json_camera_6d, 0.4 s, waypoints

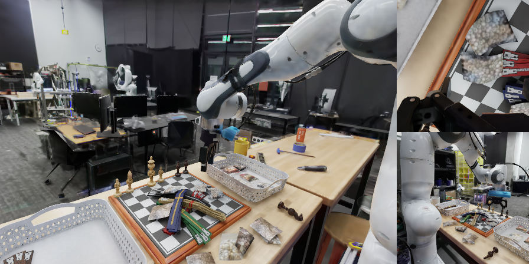R 36 145 775, -7 98 21, -35 17 -92, 84. Camera 443, 6 -97 -24
{"arm": {"position": [0.036, 0.145, 0.775], "rotation": [0.936, 0.138, -0.325, -0.345, 0.169, -0.923], "gripper": 0.084}}

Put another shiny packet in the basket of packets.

{"arm": {"position": [0.023, 0.156, 0.776], "rotation": [0.947, 0.136, -0.291, -0.311, 0.162, -0.936], "gripper": 0.083}}
